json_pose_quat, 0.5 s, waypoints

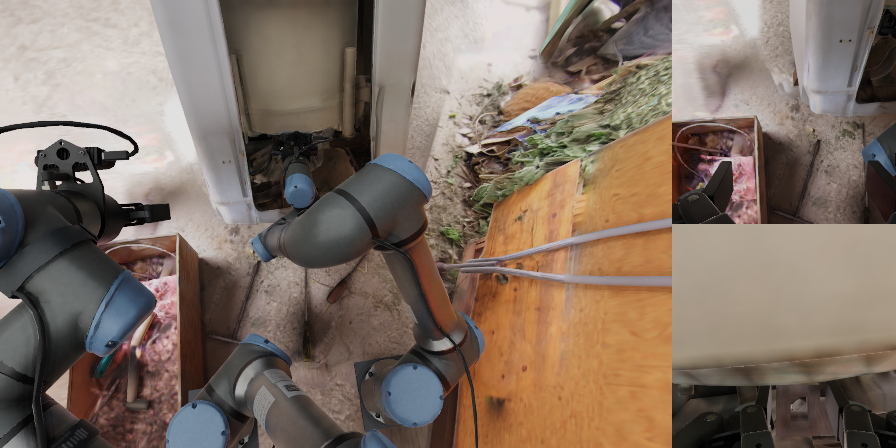R 756 -46 341, 89 -3 -45, -6 -100 -6, 39. L 374 258 672, 47 -4 -88, -4 -100 2, 88. Camera 74 -4 1242, 38 -13 -92, -16 -98 8
{"right": {"position": [0.756, -0.046, 0.341], "rotation": [0.010, -0.850, 0.043, -0.524], "gripper": 0.039}, "left": {"position": [0.374, 0.258, 0.672], "rotation": [0.014, 0.970, -0.018, 0.244], "gripper": 0.088}}

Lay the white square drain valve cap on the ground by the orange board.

{"right": {"position": [0.768, -0.046, 0.333]}}
